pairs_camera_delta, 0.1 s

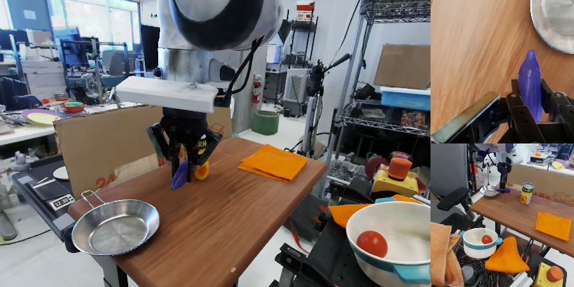R -61 56 447, -7 93 36, -96 -16 22, 26. Camera 303, 5 -93 -36

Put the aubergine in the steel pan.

position x=-20 y=+7 z=-36 rotation rx=+1.0 ry=-8.3 rz=-4.8 grip=-26
